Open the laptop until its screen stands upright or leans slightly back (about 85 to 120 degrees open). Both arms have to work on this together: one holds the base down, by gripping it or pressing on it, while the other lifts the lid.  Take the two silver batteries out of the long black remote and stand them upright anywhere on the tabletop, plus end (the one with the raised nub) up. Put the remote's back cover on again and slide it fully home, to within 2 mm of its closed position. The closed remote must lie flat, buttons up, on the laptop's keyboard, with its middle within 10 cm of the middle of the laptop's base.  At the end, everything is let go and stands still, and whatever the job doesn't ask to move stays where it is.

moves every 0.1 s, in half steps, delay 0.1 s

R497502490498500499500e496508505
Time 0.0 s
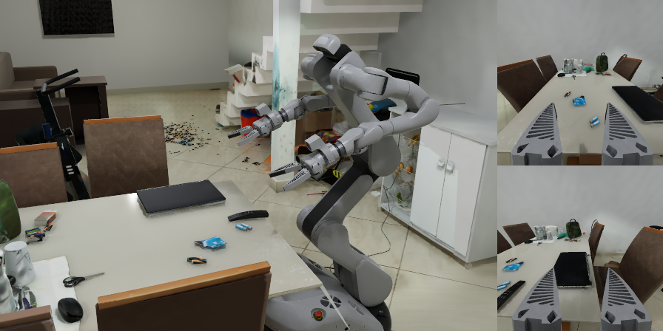C521 R482660756415537463461501592119e640612795 L522663638412534468464497593119e679609689

R492512463492498499500e484526520
R488524426486494497500e464552540
R487540393483488494500e444574557
R490554373486482493500e421588568
R498568368494480492500e400590573
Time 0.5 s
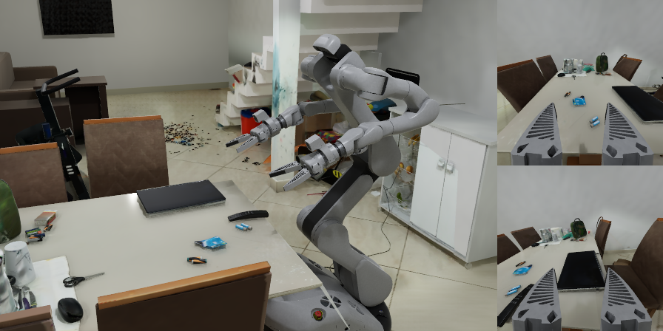C521 R481665744417536457458511590119e634619801 L522663638412534468464497593119e679609689

R505584377505478491500e384584576
R508594401515476493500e373572570
R502598435523478495500e374556562
R494590468526484499500e386538551
R489572494525488502500e408522538
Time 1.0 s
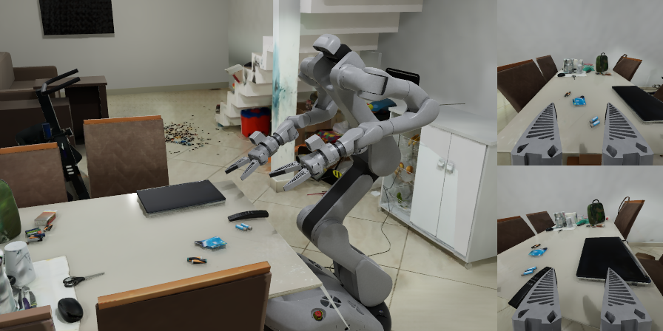C521 R483690717430547447444509582119e606638819 L522663638412534468464497593119e679609689

R489544502518492504500e443512524
R493518502508498501500e473506510
R498504499
hold
hold
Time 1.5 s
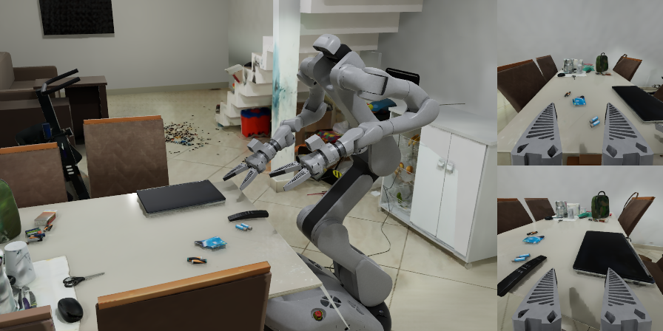C521 R481698717431551449441501581119e595641823 L522663638412534468464497593119e679610689

hold
hold
R499502497500500500460 L490506505498504499460
R499504497500500500460 L477510511497510497460
R496506499500500500460 L457522521494520494460
R496506499500500500460 L441526528490526492460
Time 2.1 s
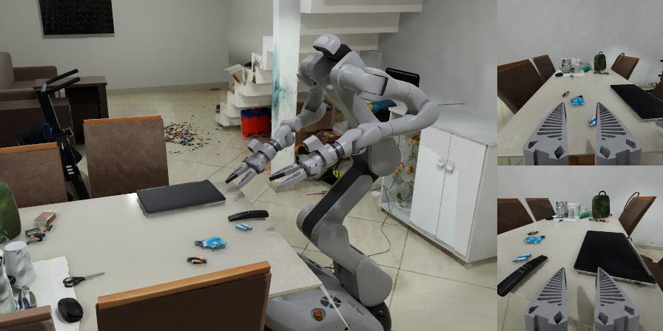C521 R482698716431552449440501580075e595641823 L520664639411535470467498594074e678612688

R496504499500500500460 L450520521491520495460
R497502497500500500460 L450518521491520495460
R499504497500500500474 L443524524492524493473
R499504497500500500494 L443522522491524495492
R498504499 L441522522489524494500
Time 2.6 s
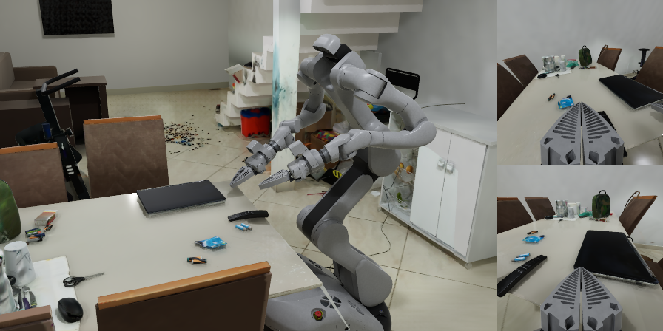C521 R481699716431552449440501580000e594642823 L508670647409539486487505599000e670627672

R496504499 L438528525489526494500
R496502499 L443522524491524495500
R495502496 L441522522489524494500
R495506496 L438526525488526492500
R493504495 L442522520489524494500
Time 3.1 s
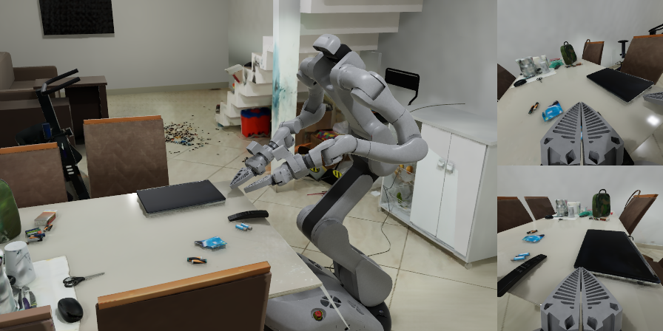C521 R481701715432552449440501580000e594642822 L493678655410544504511513599000e654638653

R492504497 L441520517489524494500
R494504498 L440524521490526492500
R495504496 L442520515489522494500
R495504496 L442520515489522494500
R493506495 L438524520489526494500
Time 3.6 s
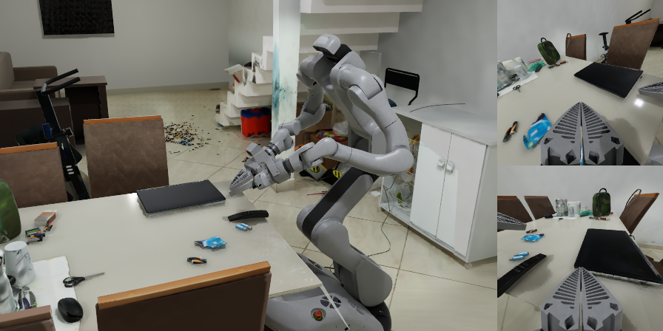C521 R480702714432552449440501580000e593643821 L480685662416551520533519593000e635642636

R493504495 L441518511489522496500
R492504497 L437514511489522496500
R494504498 L435516517489526494500
R495504496 L435510509489522496500
R495504496 L432508508488522498500
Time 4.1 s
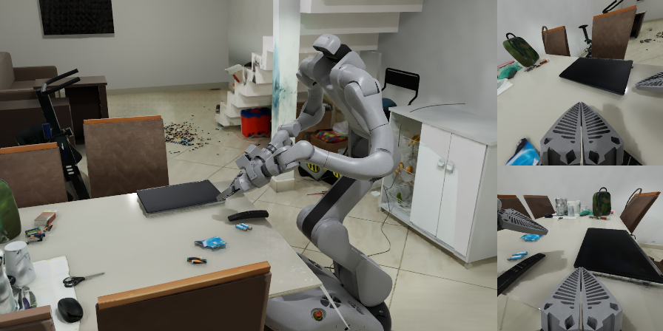C521 R479704714432552449440501580000e593644820 L468693669426558533554522581000e612640624

R494502498 L431514516491526497500
R496502499 L433508510490522499500
R496502499 L433510510490518499500
R497502497 L435518522492518497500
R497502497 L436514518494516498500
